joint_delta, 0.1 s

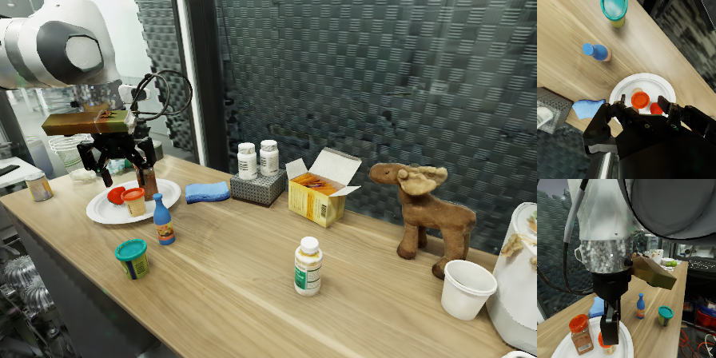R joints 9 18 20 -123 -11 140 -11, 504 277 94, 2 0 -100, -73 68 -1, 69. Camera 317 -328 373, 65 62 -45, 68 -73 -2

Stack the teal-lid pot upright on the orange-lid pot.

R456362513355575508411510
